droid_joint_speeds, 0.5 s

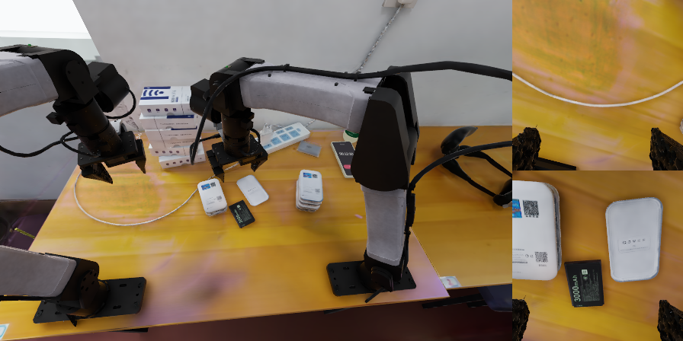R joints 51 118 106 -78 0 31, 247 -3 120, 0 -1 -100, 34 -94 0, 85. L joints -13 82 70 -76 0 -34, 234 258 145, 1 -1 -100, 35 -94 1, 72. Camera -90 2 553, 62 -10 -78, -8 -99 6

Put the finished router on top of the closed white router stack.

[0.17, 0.55, 0.75, -0.20, 0.00, 0.17, 0.09, 0.20, -0.04, 0.02, -0.06, 0.01, 0.21, 0.19]
